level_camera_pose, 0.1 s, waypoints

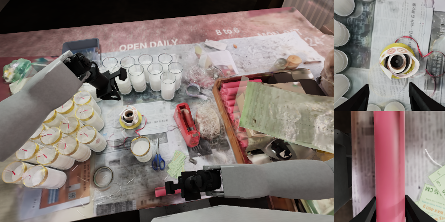R 62 775 43, -36 93 -7, -13 2 99, 33. L -214 593 403, 36 93 10, 25 0 -97, 48. Base. Head -10 62. Camera 802, 0 88 47, 100 0 0
R515694261464593493487502599033 L446648351536593510525500403048 B500500500 E500500

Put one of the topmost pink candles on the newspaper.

R515694261464593493487502599016 L446648351536593510525500403050 B500500501
